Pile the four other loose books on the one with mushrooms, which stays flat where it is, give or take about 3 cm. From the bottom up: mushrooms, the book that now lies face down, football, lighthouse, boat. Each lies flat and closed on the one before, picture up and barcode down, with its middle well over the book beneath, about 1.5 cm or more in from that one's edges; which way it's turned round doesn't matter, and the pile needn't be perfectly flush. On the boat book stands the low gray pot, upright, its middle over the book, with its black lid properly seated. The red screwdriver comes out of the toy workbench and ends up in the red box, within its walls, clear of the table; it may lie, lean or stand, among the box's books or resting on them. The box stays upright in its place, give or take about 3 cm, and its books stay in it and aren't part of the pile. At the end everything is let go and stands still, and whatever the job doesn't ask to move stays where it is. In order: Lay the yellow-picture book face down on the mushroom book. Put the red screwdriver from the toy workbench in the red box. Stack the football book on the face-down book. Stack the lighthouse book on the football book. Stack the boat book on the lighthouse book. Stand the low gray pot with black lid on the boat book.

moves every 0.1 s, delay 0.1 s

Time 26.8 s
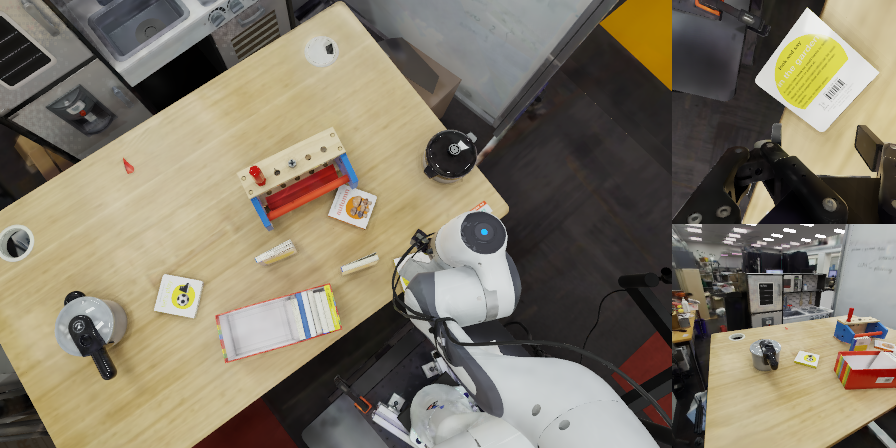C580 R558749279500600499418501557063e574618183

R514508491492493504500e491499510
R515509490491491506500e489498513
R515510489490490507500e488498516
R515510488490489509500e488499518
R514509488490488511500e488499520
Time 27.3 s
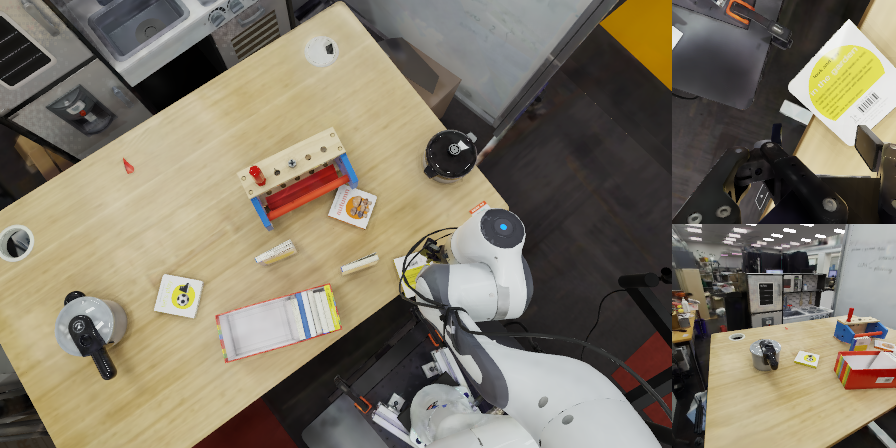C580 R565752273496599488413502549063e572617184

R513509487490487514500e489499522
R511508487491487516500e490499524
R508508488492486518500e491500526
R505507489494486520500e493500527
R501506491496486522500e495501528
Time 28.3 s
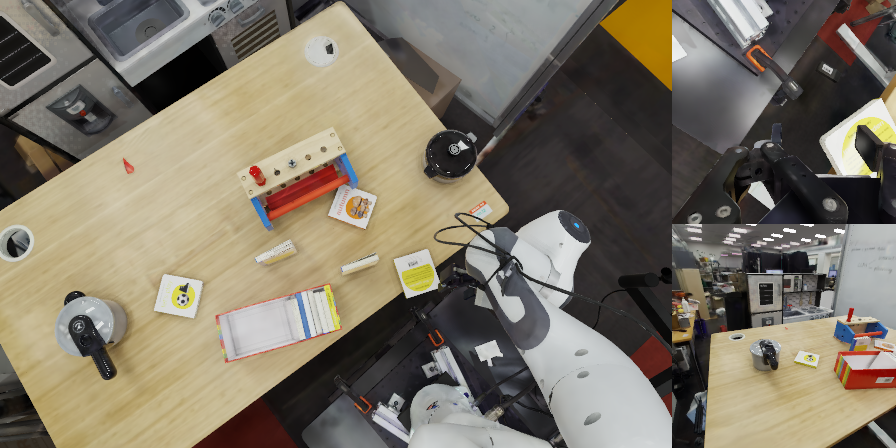C580 R569755259458586470409463522063e568617194

R491497509511491527500e508504527
R492495512513492526500e509504526
R493494514514493524500e510504524
R494494517515495523500e511505522
R494493518516496521500e511505521
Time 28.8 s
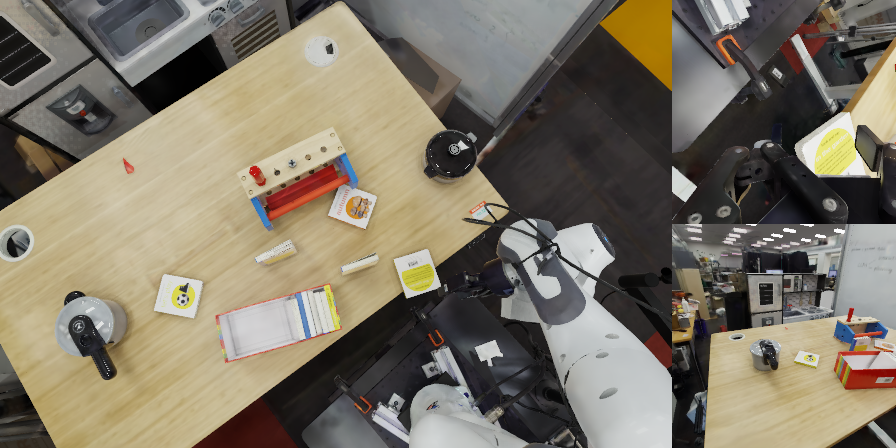C580 R566753259437574476423436507063e570618199

R495494519516497518500e511505519
R496494519515498516500e510504517
R497495518513498513500e510504515
R498496517511499511500e509504514
R499497516509500508500e507503512
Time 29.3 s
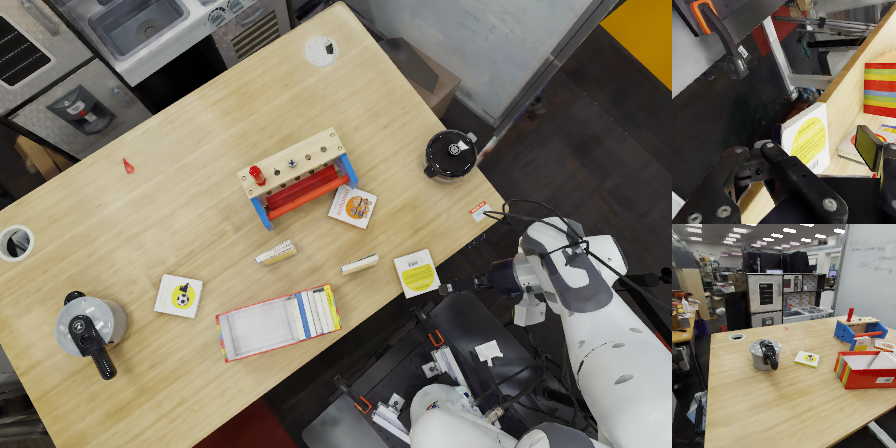C580 R564751261425564483436424494063e572619202

R500498514506500506500e506503510
R501499512505500504500
R501500512504501503500
R501500511503501503500
R501500511503501503500
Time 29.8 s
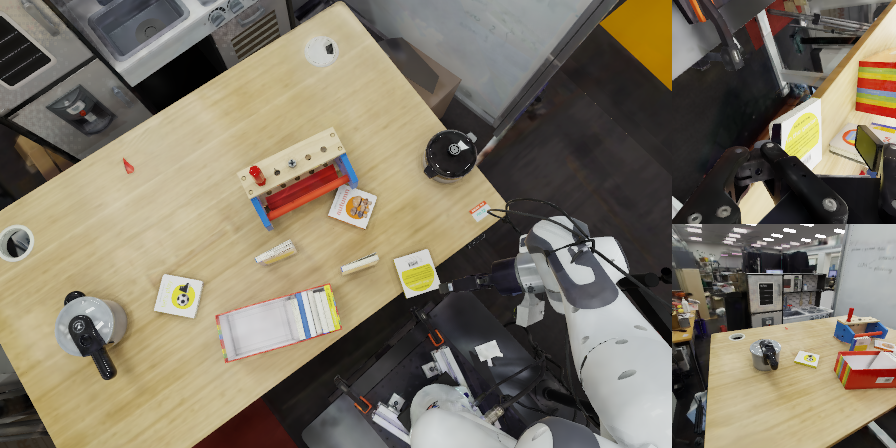C580 R564750263423563485438422491063e573619204

R502501509502501502500
R502501506
R501501503
hold
hold
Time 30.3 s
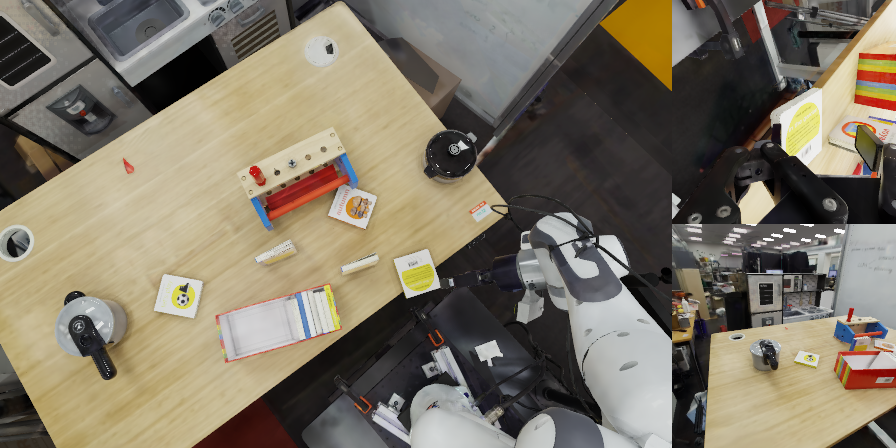C580 R564750265422561487439421490063e574620206

hold
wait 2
R500504504500495500500
R500509509500489500500
R497519509500487499500
R494529506499485499500
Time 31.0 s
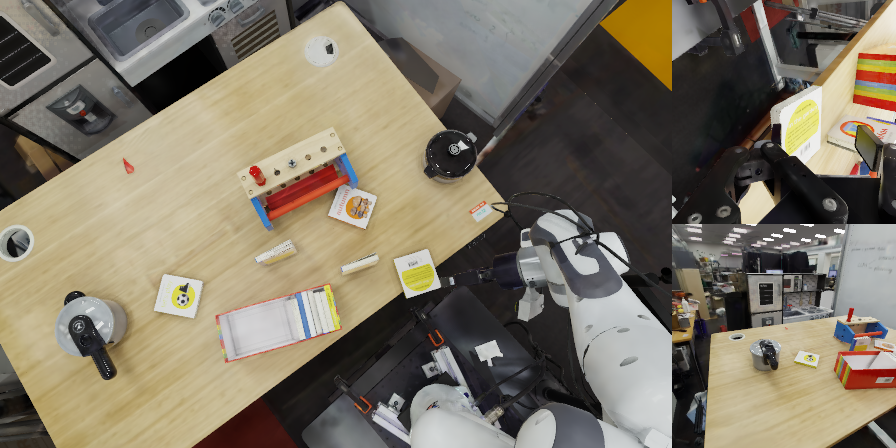C580 R564751267422561484441421486063e575621209

R487532500498488499500
R484532496498492498500
R482530494499495497500
R481526494500497497500
R478524493501498497500
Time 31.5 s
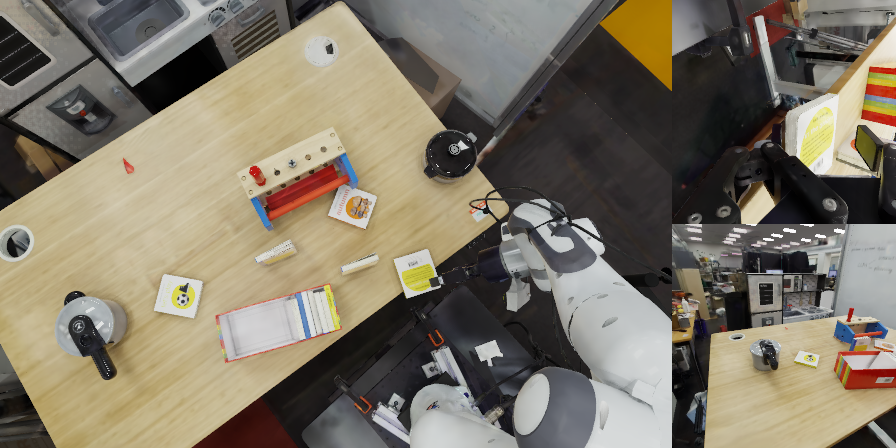C580 R559760266423560476443420483063e577624217

R477524492501499497500
R483519493
R489514494
R497500497501499497460
R501489499501500497460
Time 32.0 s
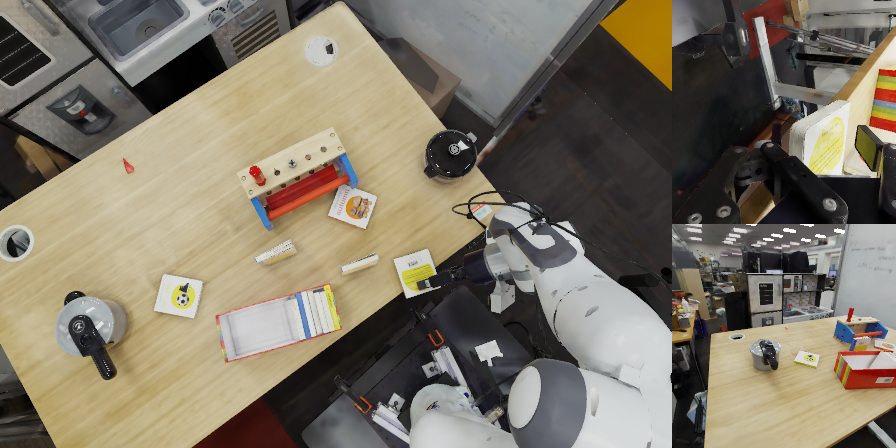C580 R554764265424559475443420482060e576624219

R501481499501500497460
R500473498501500498460
R498468495500500498460
R498467493499500497469
R499464491499500496479
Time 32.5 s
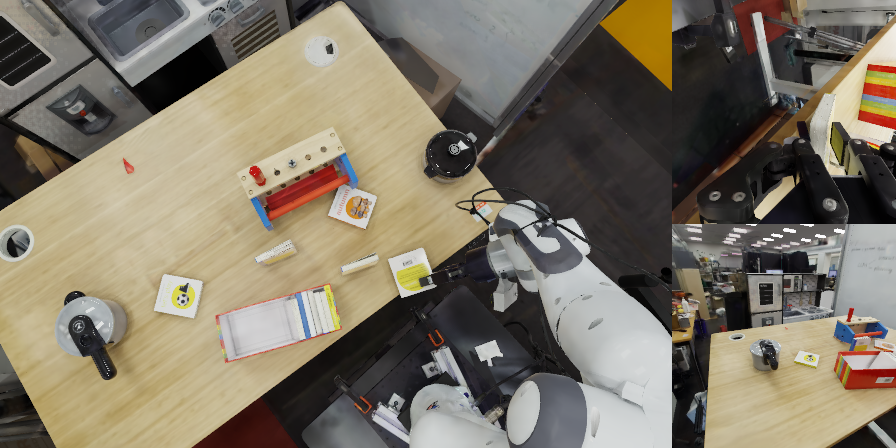C580 R552755266422558476445418481015e574622214

R503465491499500494486
R503461490499500495488
R502457489498500496488
R502468489499500496488
R502480490499500496490
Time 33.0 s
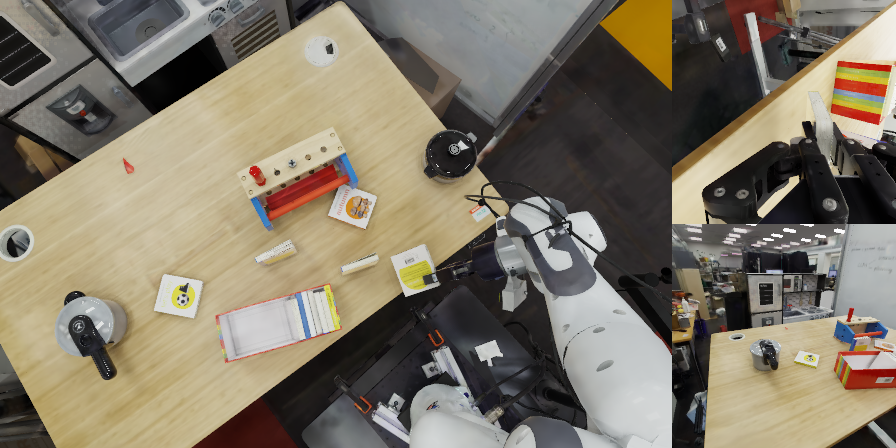C580 R553742267423560476444420480013e571619204

R502492490498500497490
R501498489497500497490
R501501489497500497490
R502501490497500497490
R501500493
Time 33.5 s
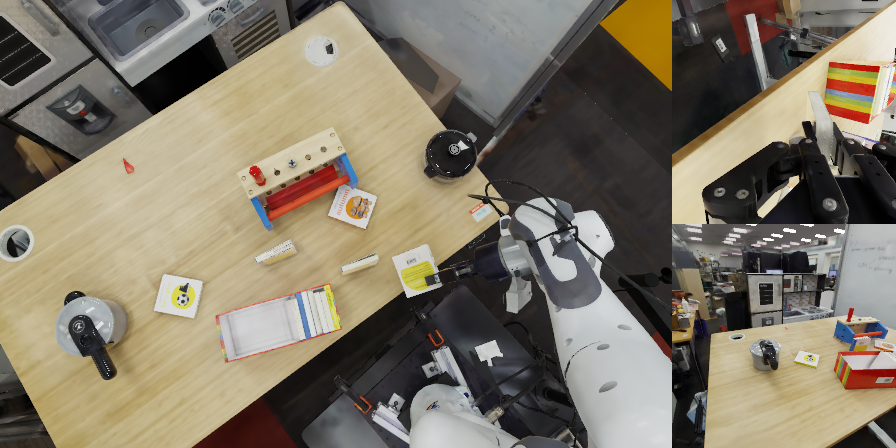C580 R553740265424560476443420481013e569618200

R501499496
R501498498
hold
hold
hold
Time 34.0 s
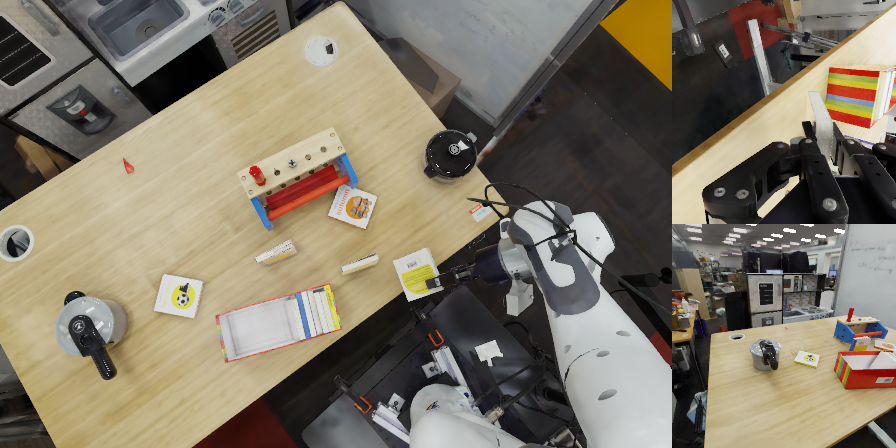C580 R553740264425562475441421481013e568618199

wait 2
R500502501
R500502501
R500502501
R500502501
R497502506503500496490
R494502511505499491490
R488502518509499484490
R482500522511498479490
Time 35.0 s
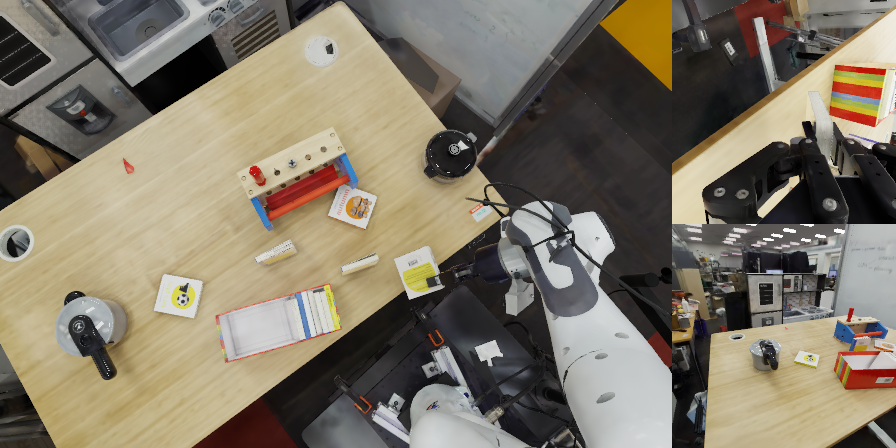C580 R553741267429567478437425479013e567618196

R478497524513498475490
R477495524514498474490
R479495523514498473490
R481496522514498473490
R482498522514498474490
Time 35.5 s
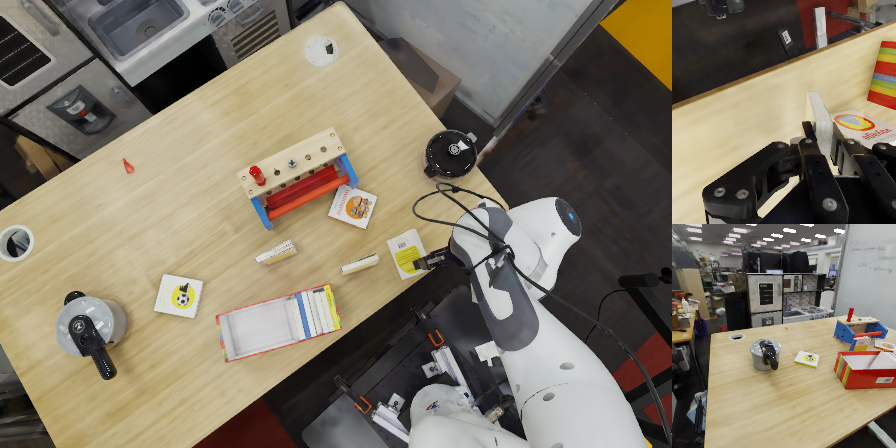C580 R546741277454588488418453467013e559617186

R482499522514498474490
R482499522514498474490
R481499523514498475490
R479498523513498475490
R478498523513498475490
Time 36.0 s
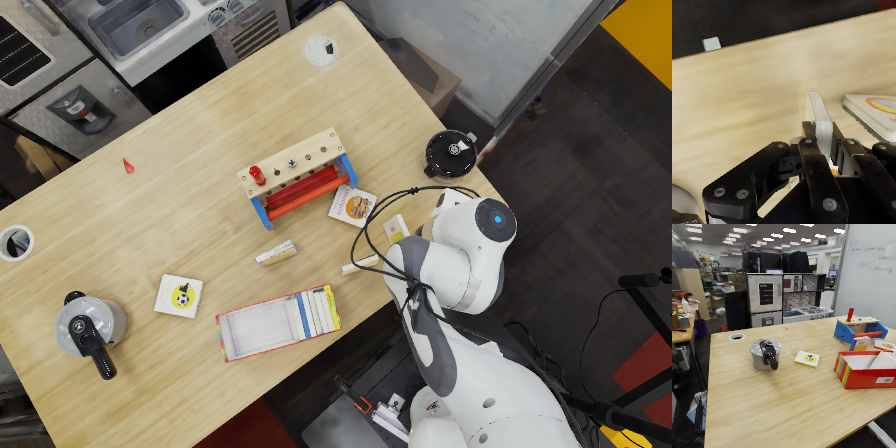C580 R540741286486599503409488460013e553618180

R477498523513498475490
R478497524513498475490
R476496525513498475490
R474495526512498476490
R471495526512498477490
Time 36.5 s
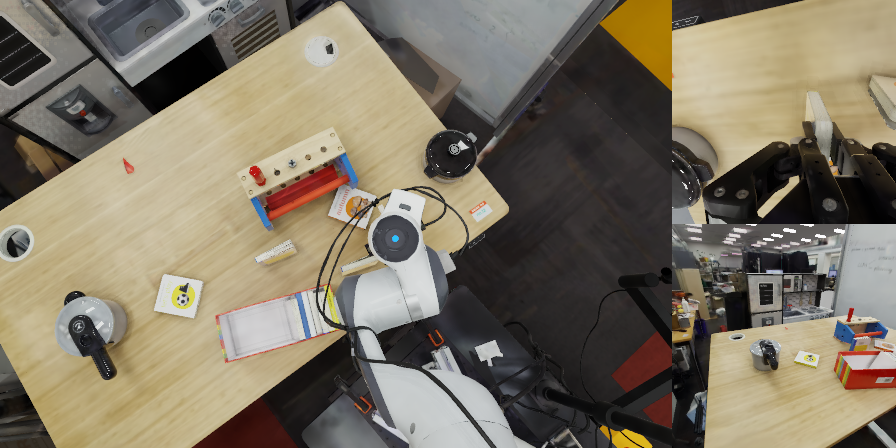C580 R534741292521596519413527459013e545620181

R469496525511498477490
R467496521510498477490
R465495518510499477490
R463496515509499479490
R462497513509499481490
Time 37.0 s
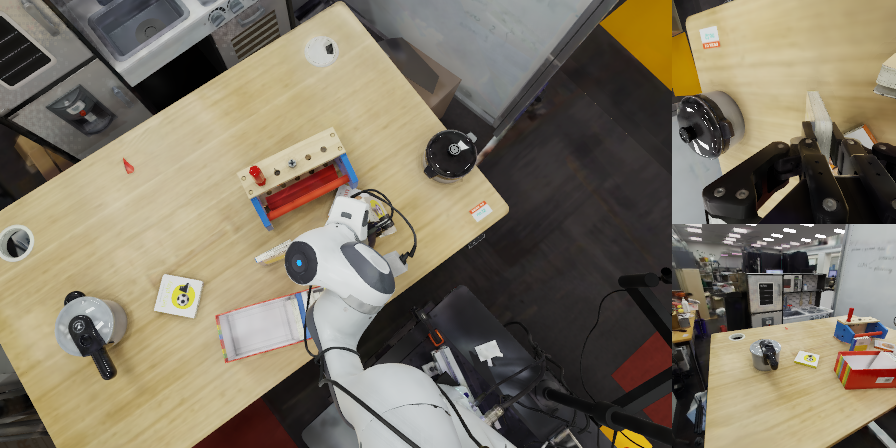C580 R525741297551580533429560463013e535623186

R467507513507499487490e456521510
R474515515505499491490
R483519515504500494490
R487522514503500497490
R486514513
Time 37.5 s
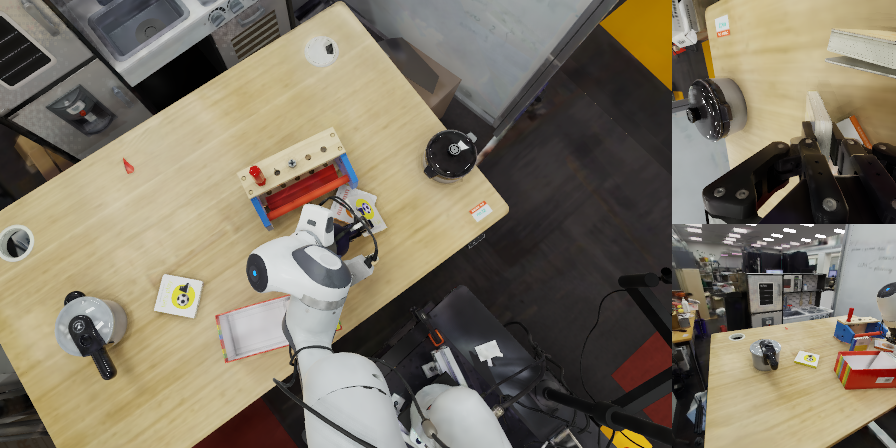C580 R520749299561571536438571466013e523628190

R484506511
R483501509502499503490
R482500508501499504490
R484499506500499504490
R488499504
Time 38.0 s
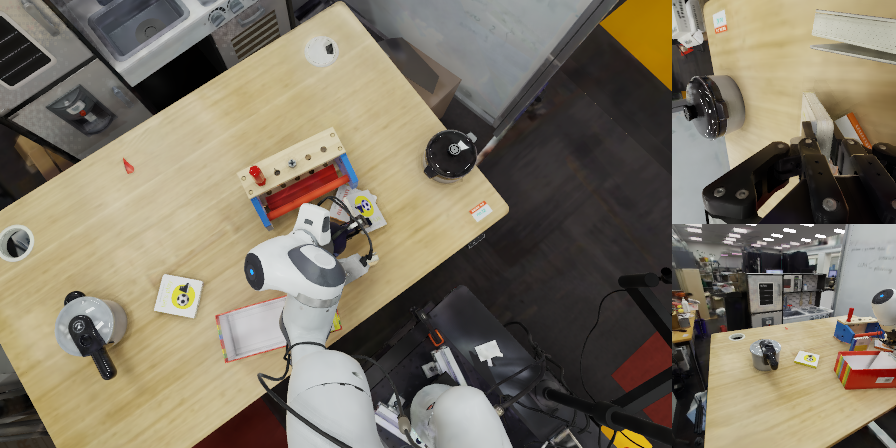C580 R518750301561570538438572468013e517632190

R495505504499499501540
R503511503499499500540
R502514501499499500540
R502512498499499499535
R496507493499500498526
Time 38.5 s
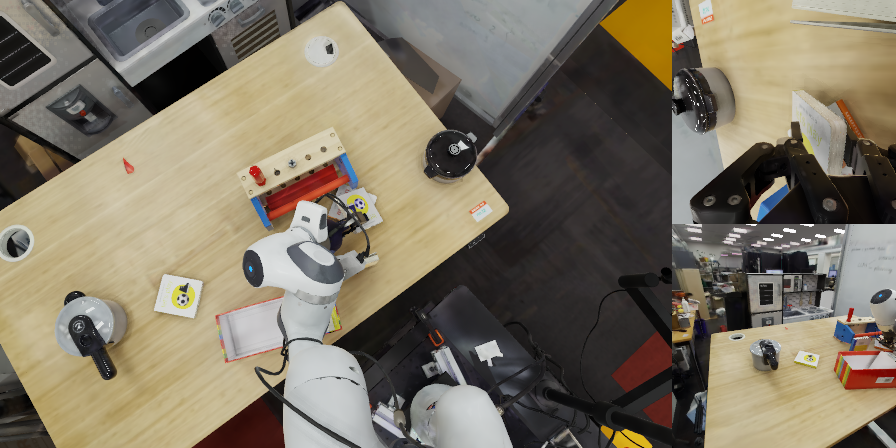C580 R516753303559571538436570467041e516633192

R490502490499500498517
R487496489500500498508
R486490489e499500488
R490474489
R493461489500501497500
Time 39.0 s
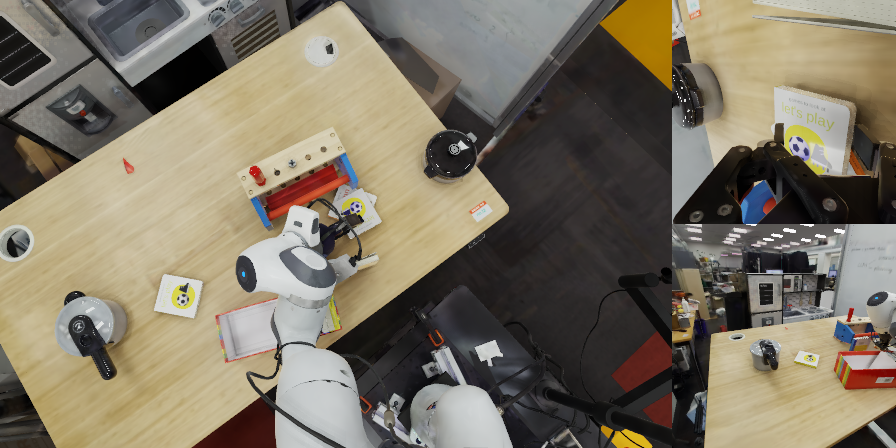C580 R510754300558572539437569466059e515634190

R497452490500502497500
R500449489
R504462489497501499500
R507476490497500499500e523485496
R510488491496500498500e516490499
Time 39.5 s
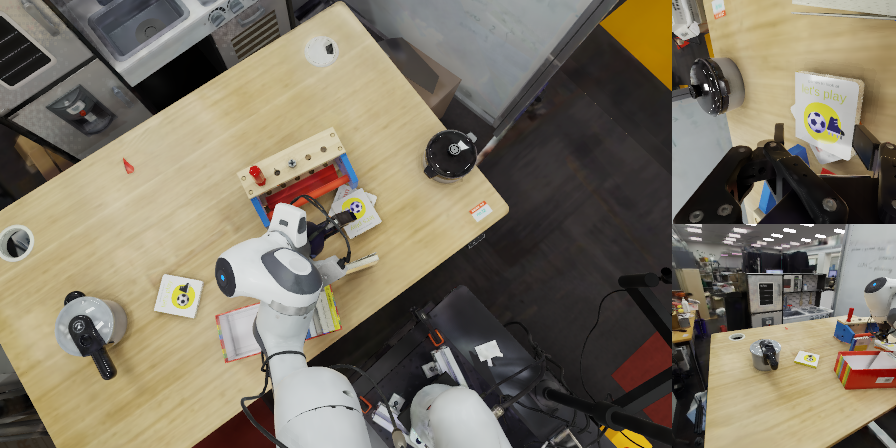C580 R506740300558571540436570468059e519631186

R511494492497500497500
R511496491497500497500
R511496491498500497500
R509497492
R506499494
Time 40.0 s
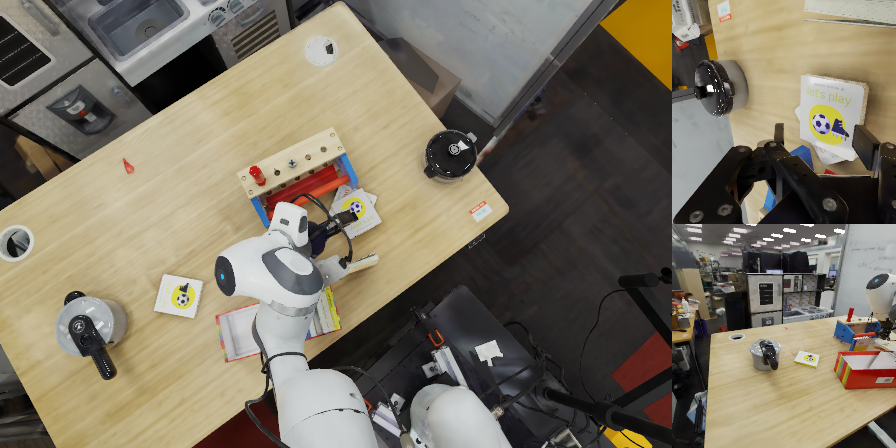C580 R508739299560570539438571467059e521629186

R504500496
R502500499
hold
hold
hold
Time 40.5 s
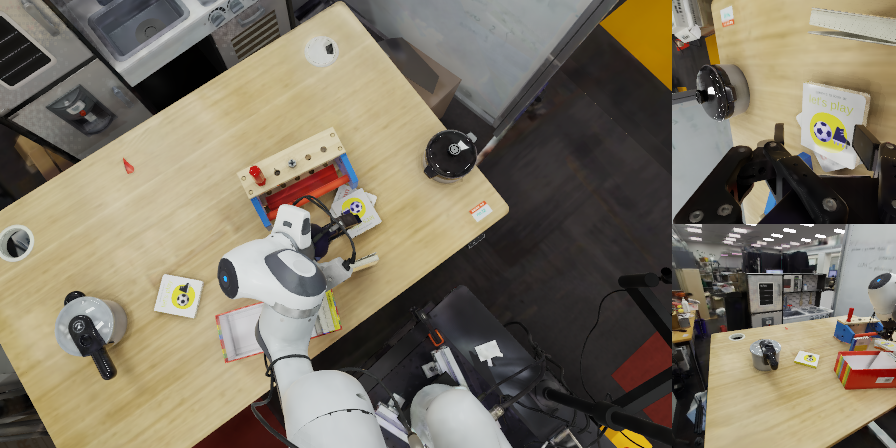C580 R509739298559571538438571466059e524628186

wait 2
R497498502e499501499
R491491503501500503500e502499499
R481479506502500506500e508496498
R469465509502500510500e515492498
R459453510501500514500e523488500
R453444510499500518500e530485503
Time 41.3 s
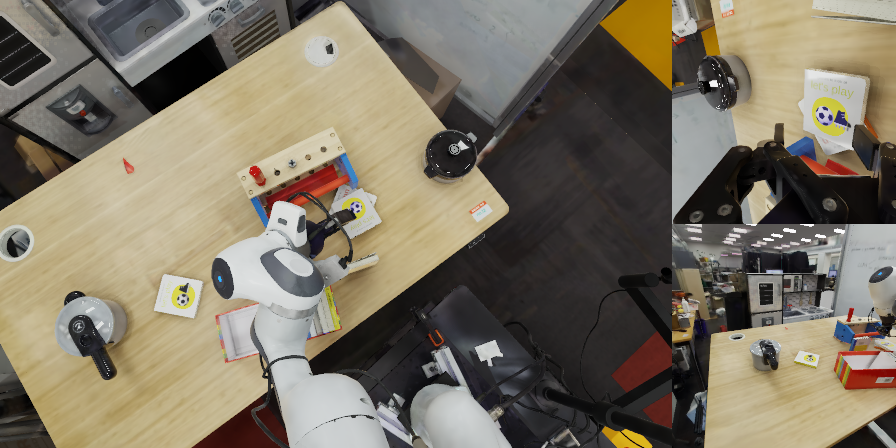C580 R503731300555573541434568468059e527626185

R450437509497499521500e537483507
R450433509495498524500e541483513
R452432508493498525500e544484519
R455435509490498526500e544486527
R459441510487498526500e541490535
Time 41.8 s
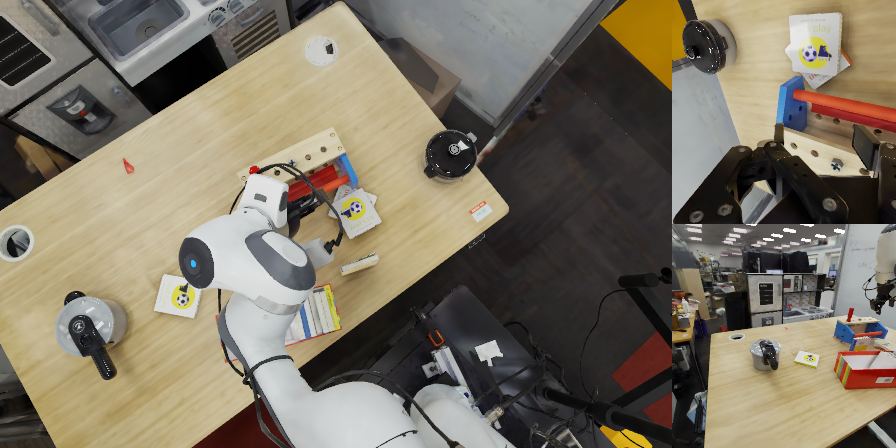C580 R486706305533585542419548466059e539621188

R463450513485497525500e537494543
R467460516484497523500e531498549
R469472519482496521500e523503554
R469484521482496519500e514508557
R469495522482496516500e504513558
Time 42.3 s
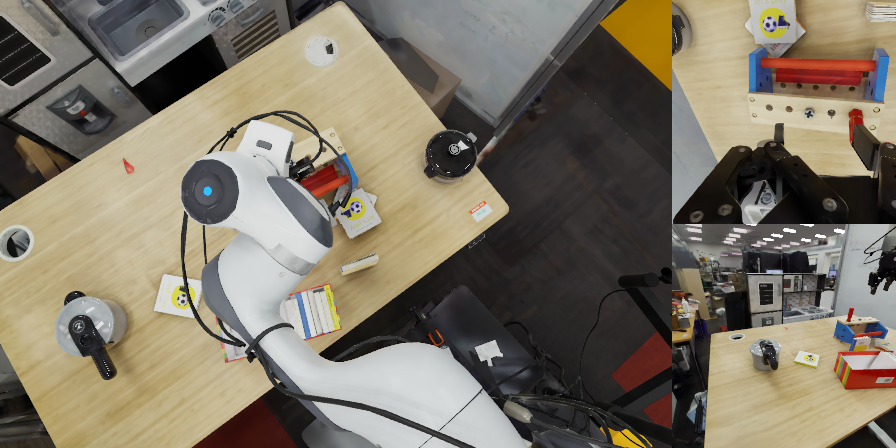C580 R477691311508596527411519460059e549620202

R469504523482496513500e494517556
R469510522484495510500e485521552
R468514520486495507500e478523547
R467516518488495505500e472524540
R468515515490495503500e469525534
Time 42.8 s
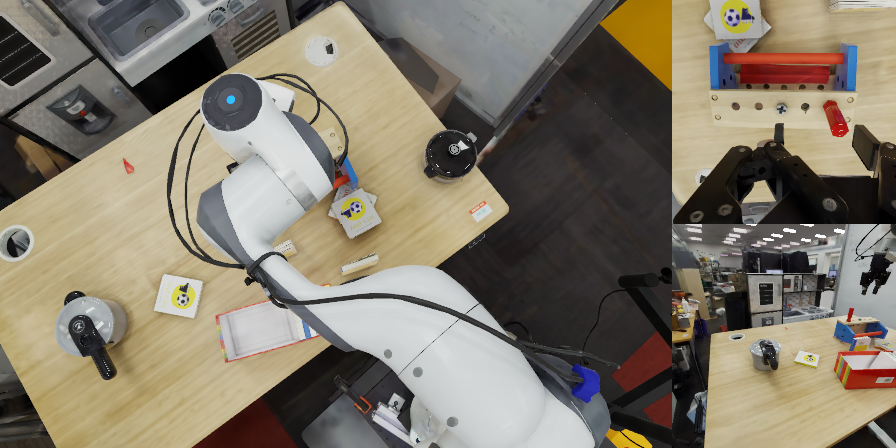C580 R470699319498600508411502455059e546626218

R469513513492494501500e467524527
R471509511494494500500e468523521
R473505509496495500500e471521516
R476502507497495500500e475517511
R481498506498496501500e480514507
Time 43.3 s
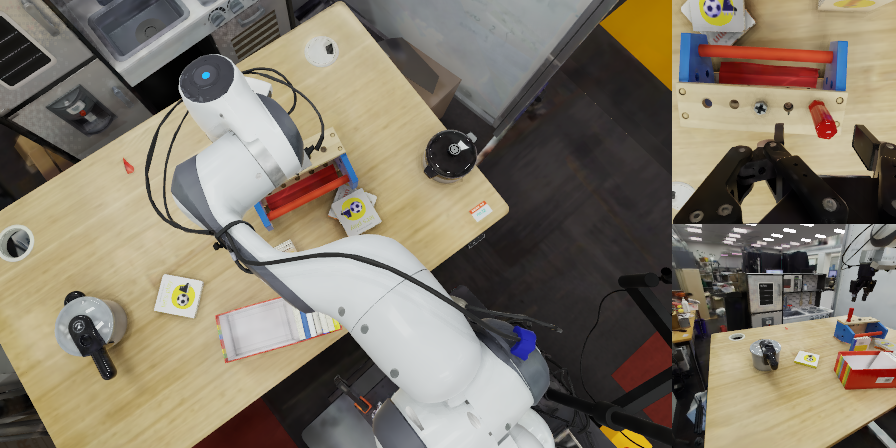C580 R462707321502600501413502450059e536633226

R485494505499497502500e487509505
R490491504499498503500e493505503
R493489503499498503500
R495488503499499503500
R495488502499499504500
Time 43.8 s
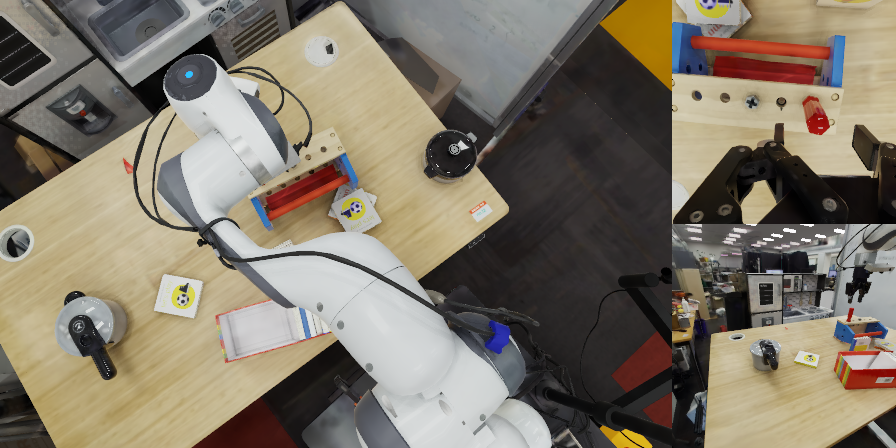C580 R459709322503600500415503448059e532636228

R495489501499499504500
R496491501500499503500
R498494500
R499497499
hold
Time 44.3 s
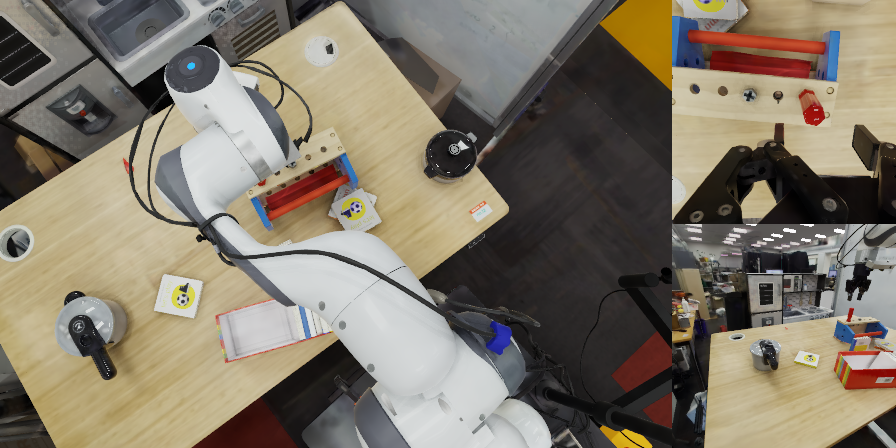C580 R458706323500600500415500447059e532636228

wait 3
R501514499
R501527498
R501538499
R499545500
R499544501501500501460
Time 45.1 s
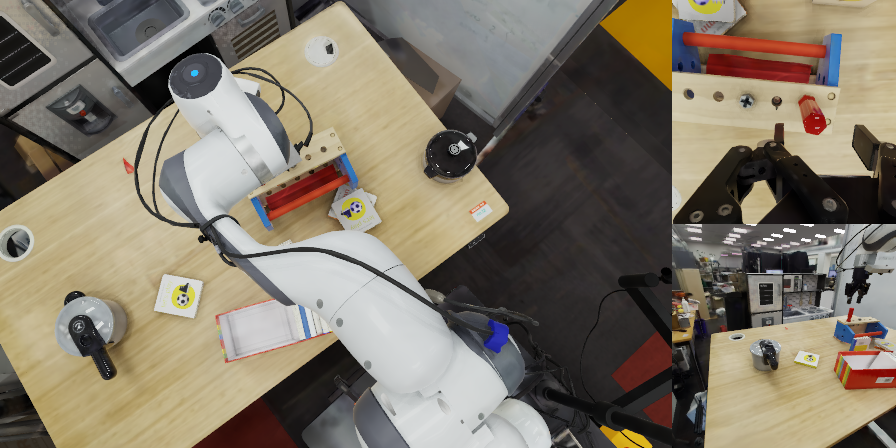C580 R458713322501600499415500447059e532637228

R499540501501500501460
R499527501501500501460
R499515501502500501460
R498506501502500502464
R498503501502500502474
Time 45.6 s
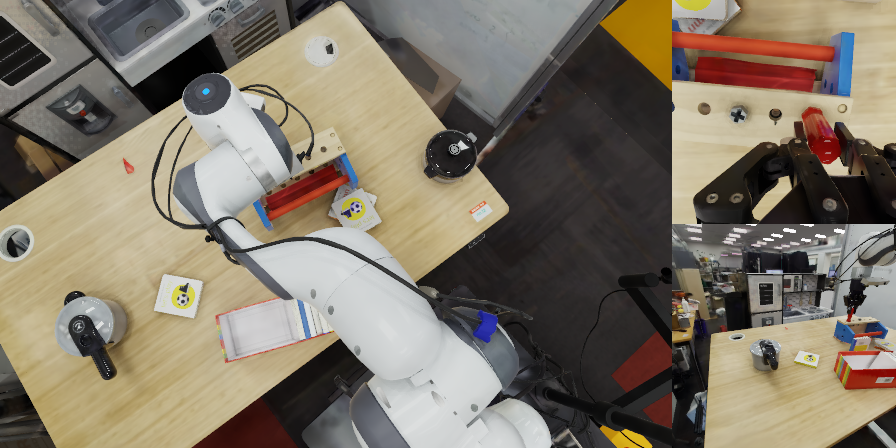C580 R458723322501600498415500447024e531638229

R498502501502500501477
R499503501502500501477
R501496498501500501477
R503489496
R503481495
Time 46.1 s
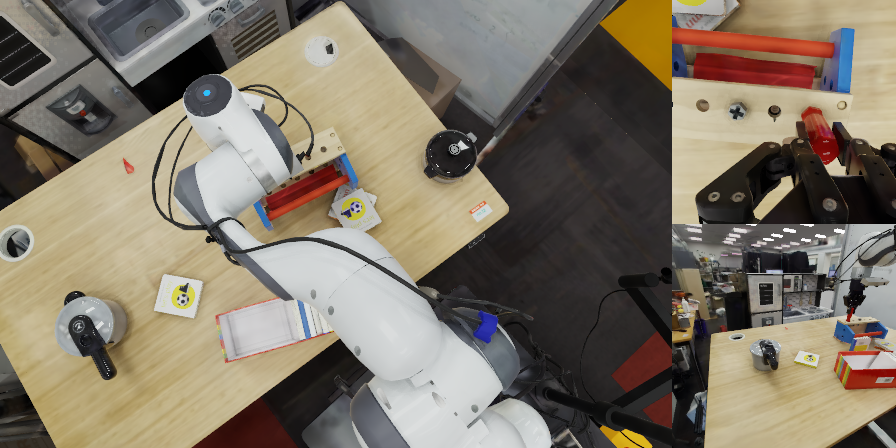C580 R458723322500600499415500447024e531637229

R504475495
R504470495
R504467494
R503465495
R502464497
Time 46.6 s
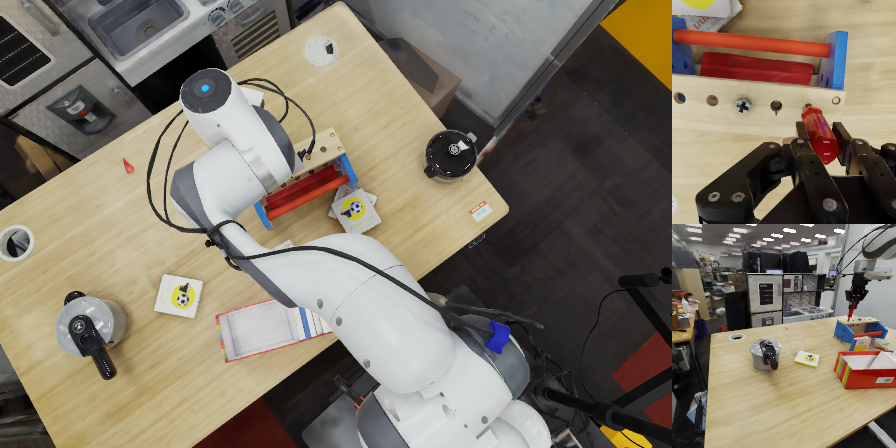C580 R459714321499600501415500447024e533635227

R501461498
R500459499
R500469499
R500480500
R500491500
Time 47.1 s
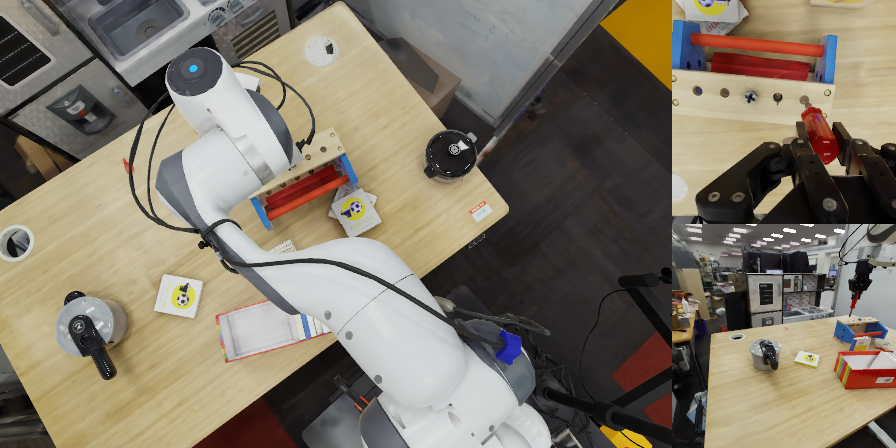C580 R459702321499600501415500447024e533634226

R500496499
R500498500
R500498500
R499498501
R499499502
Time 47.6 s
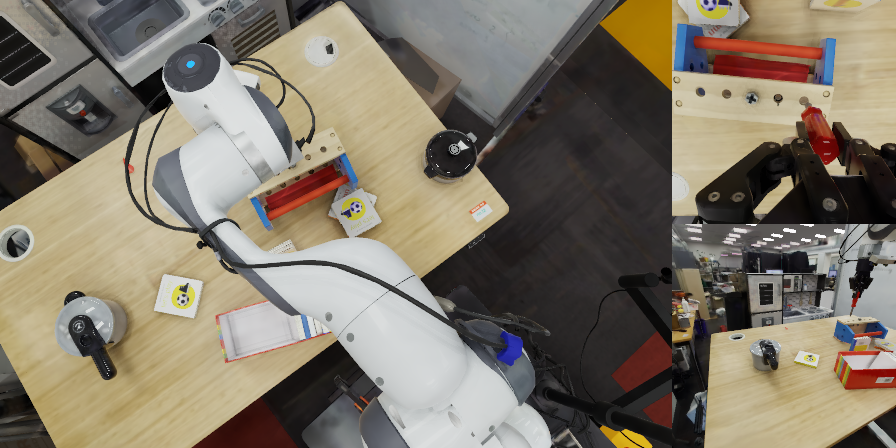C580 R459701321500600500415500447024e533634226

R498500502
R499501502
hold
hold
hold
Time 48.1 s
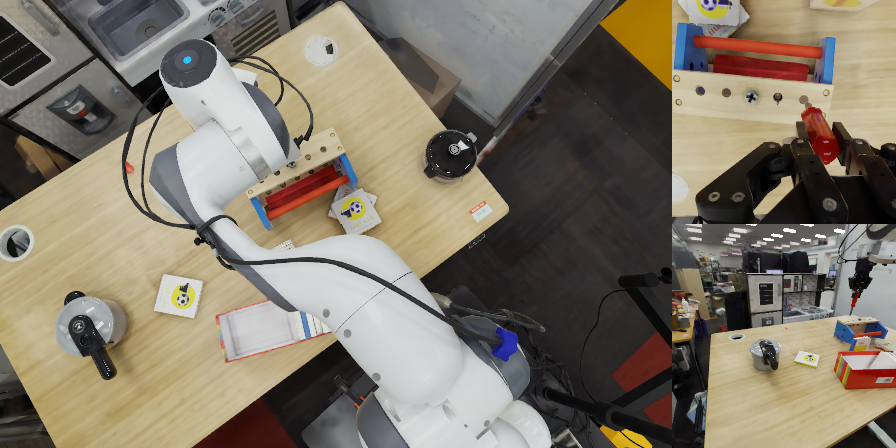C580 R459701321500600500415500447024e532635227

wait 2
R499500484497501498490
R496501469493502497490
R495501469494502497490
R493501462493503496490
R493500457492504495490
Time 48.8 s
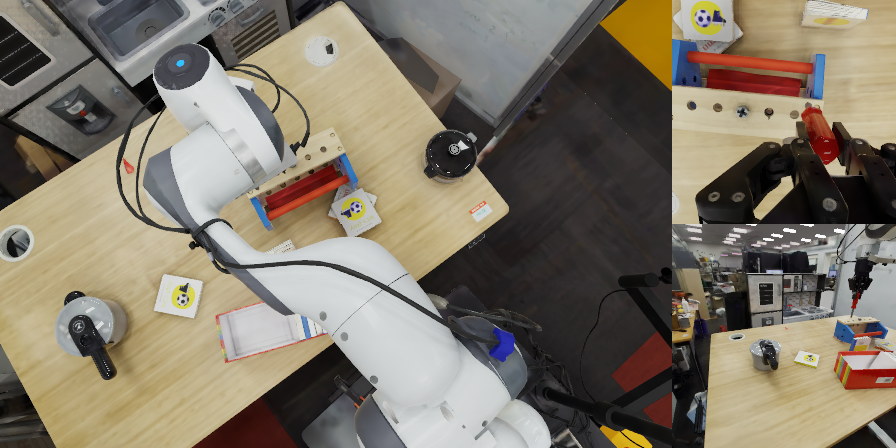C580 R458702314503600493415499447024e532635226

R493500451490505495490
R495499460493504496490
R495498459493504495490
R496498456492505495490
R495498451490505494490
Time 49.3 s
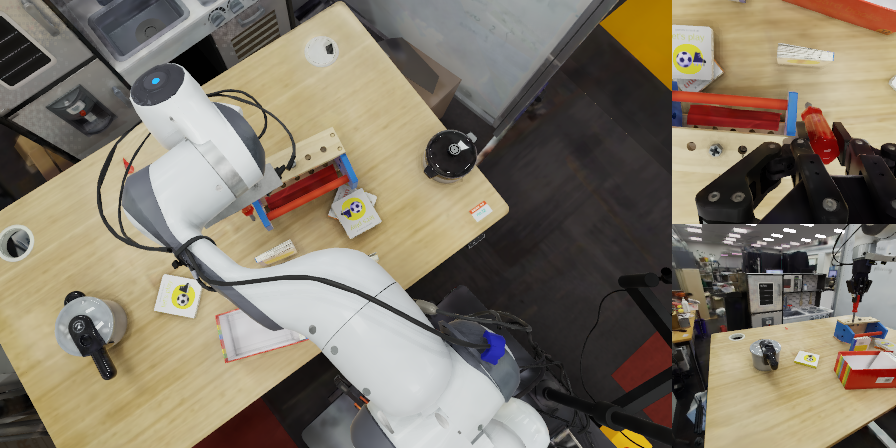C580 R455703299509598480414497449024e530635225

R496498460493505495490
R496499459493505495490
R496500457492505494490
R496501451490505493490
R497502460493505494490
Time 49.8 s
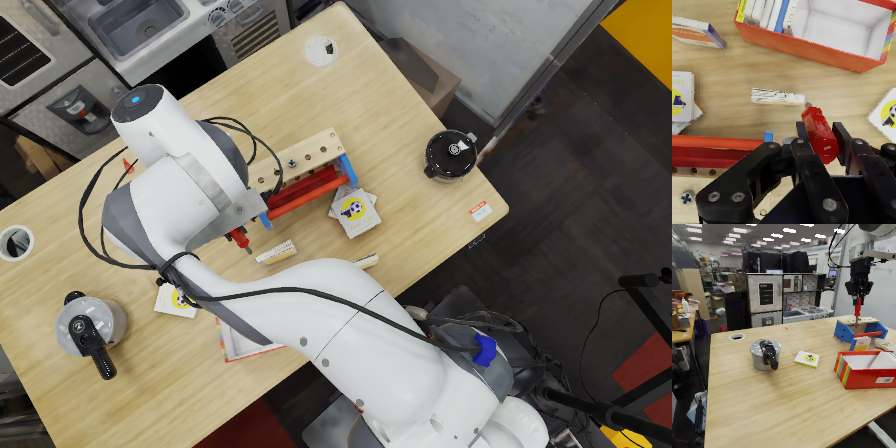C580 R453703283514594468413496451024e529635223

R496508460493505494490
R496514458492505493490
R496519453490505492490
R497517462492505493490
R497520463492505493490
